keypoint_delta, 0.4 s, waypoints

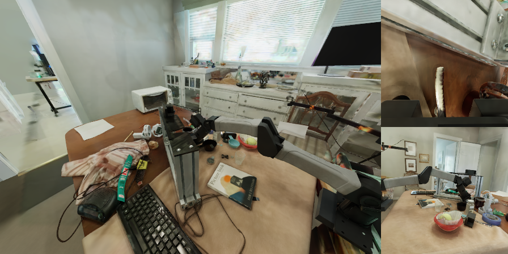R 20 500 633, -48 82 30, -49 -54 68, 20. Camera 516, -1 51 86, 100 1 0

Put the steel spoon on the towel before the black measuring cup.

R504506502501499503505504497
